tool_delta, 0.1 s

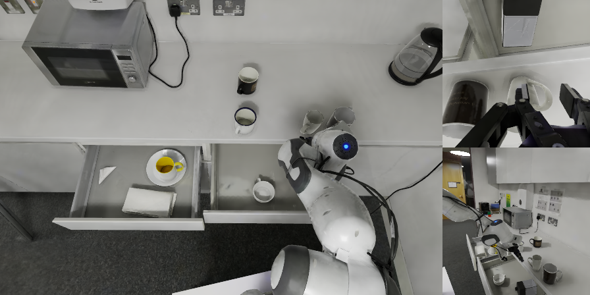R 350 961 510, 5 87 50, -99 -2 14, 42. Camera 1073, 0 89 45, 100 0 0

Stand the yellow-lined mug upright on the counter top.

R535586500500507498499
